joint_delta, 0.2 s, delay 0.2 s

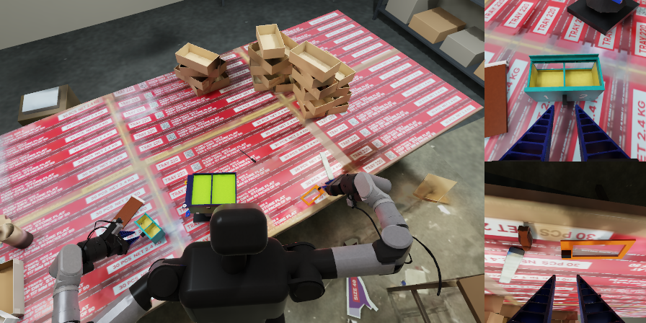R joints 14 -101 -11 -93 54 -51 -138, 401 -429 59, 41 29 -87, -59 81 0, 30. L joints 59 62 56 -112 -48 -68 -15, 222 415 79, 53 -54 -65, -72 -70 0, 30. Camera -200 -37 1220, 55 -1 -83, -6 -100 -3

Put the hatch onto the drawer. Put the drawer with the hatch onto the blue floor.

R374509651503510531498500 L486503454489478538506500
